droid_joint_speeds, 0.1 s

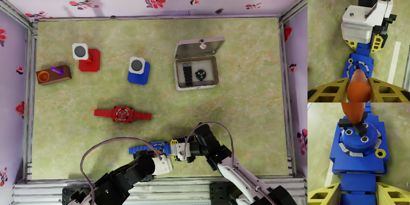R joints 30 96 27 9 -47 -50, 183 -57 14, -8 80 -60, 100 8 -3, 35. L joints -53 75 52 -32 11 18, 174 10 144, 17 -57 -80, -96 -26 -2, 18. Camera 307 20 862, 9 0 -100, -2 -100 0

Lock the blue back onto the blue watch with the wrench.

[0.00, 0.00, 0.00, 0.00, 0.00, 0.00, 0.79, 0.02, 0.05, -0.01, 0.05, -0.06, -0.08, 0.97]
